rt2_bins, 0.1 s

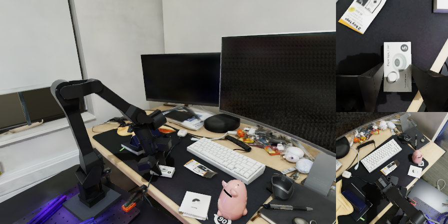R 235 -124 29, 14 -38 -91, -95 -31 -2, 46. Camera -295 -565 508, 75 56 -33, 58 -81 -5

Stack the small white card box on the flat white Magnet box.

0 128 128 132 128 128 128 131
